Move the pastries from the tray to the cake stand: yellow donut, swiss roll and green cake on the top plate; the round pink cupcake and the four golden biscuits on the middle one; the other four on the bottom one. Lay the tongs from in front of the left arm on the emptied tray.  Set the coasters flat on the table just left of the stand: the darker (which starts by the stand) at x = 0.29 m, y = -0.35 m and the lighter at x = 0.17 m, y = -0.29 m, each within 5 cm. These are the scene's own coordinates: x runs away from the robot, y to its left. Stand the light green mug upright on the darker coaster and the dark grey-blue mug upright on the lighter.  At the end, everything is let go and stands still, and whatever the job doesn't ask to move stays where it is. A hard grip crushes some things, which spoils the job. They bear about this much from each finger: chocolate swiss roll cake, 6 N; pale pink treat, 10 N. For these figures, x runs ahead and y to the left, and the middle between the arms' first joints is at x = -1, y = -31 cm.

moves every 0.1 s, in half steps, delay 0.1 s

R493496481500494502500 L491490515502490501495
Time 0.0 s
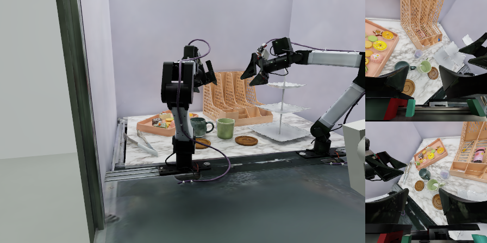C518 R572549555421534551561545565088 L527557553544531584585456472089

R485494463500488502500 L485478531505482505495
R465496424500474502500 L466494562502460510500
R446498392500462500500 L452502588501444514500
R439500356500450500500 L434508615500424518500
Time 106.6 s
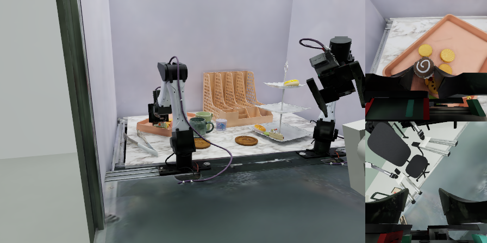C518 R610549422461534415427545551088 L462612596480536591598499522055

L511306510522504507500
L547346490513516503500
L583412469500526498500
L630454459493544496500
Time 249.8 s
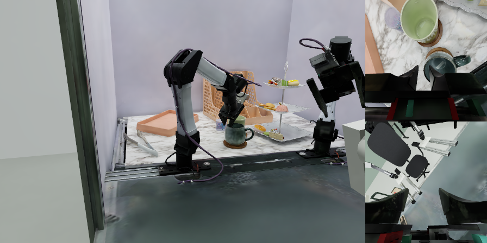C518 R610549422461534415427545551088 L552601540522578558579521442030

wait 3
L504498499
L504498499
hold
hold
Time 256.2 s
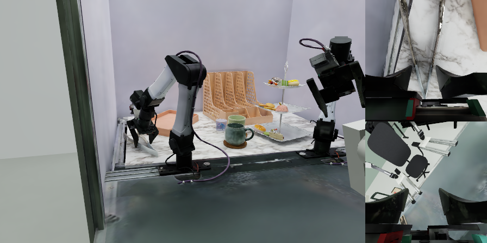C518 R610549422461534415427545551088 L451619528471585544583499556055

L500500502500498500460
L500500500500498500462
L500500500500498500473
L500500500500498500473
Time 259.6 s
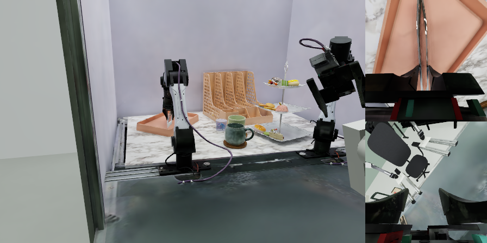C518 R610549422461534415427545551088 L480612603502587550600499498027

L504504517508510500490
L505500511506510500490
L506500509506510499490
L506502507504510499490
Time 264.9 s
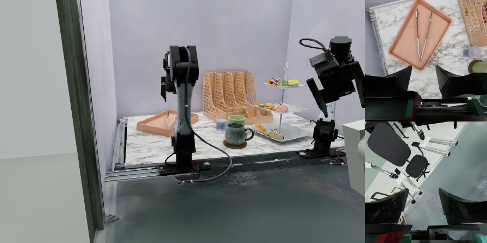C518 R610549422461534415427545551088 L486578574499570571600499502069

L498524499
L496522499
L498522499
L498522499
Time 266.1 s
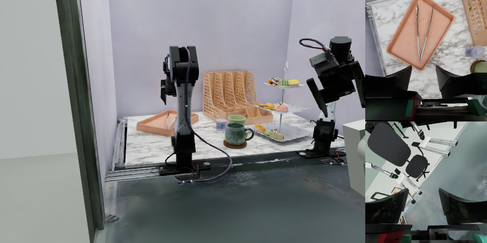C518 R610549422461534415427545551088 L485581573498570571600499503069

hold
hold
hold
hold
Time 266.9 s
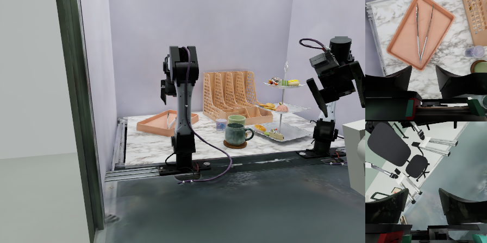C518 R610549422461534415427545551088 L485581573498571571600499503069

hold
hold
hold
hold
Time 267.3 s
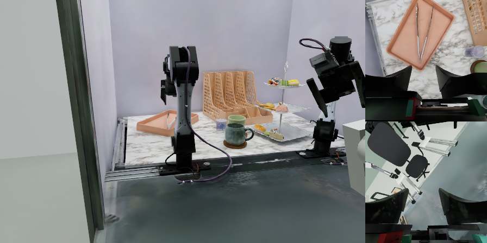C518 R610549422461534415427545551088 L485581573498571571600499503069

done
